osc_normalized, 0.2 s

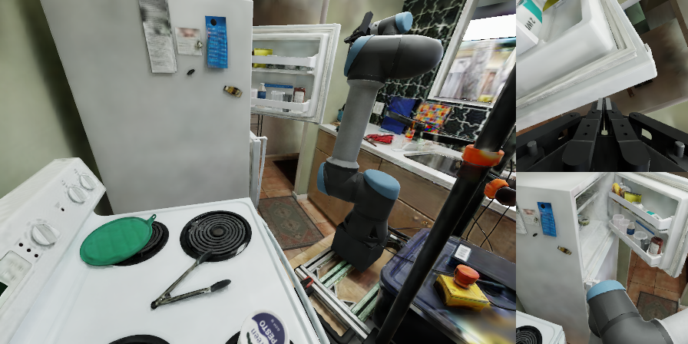R 550 -434 697, 98 -13 -15, 8 -44 89, 1. Camera -249 710 531, 72 -54 -45, -57 -82 6

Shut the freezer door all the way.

[0.125, -0.150, 0.142, -0.155, -0.015, 0.096, 1.00]
